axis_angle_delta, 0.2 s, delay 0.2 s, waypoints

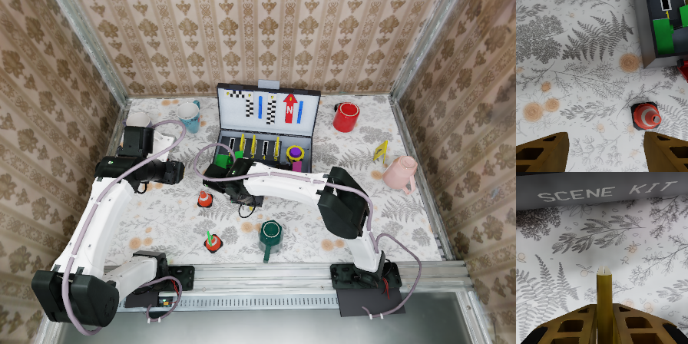R 230 31 86, 34 -14 -93, -22 -97 6, 7. L 269 265 193, 52 -12 -85, -23 -97 0, 47. Camera -159 8 901, 51 0 -86, -1 -100 -1

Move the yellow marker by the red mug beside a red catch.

right position: 1.1 1.8 -1.9; rotation: 0.71 -0.69 -0.13 4.8; gripper: 0.0
left position: 0.0 0.0 -0.2; rotation: -0.04 0.98 -0.21 0.9; gripper: 4.7
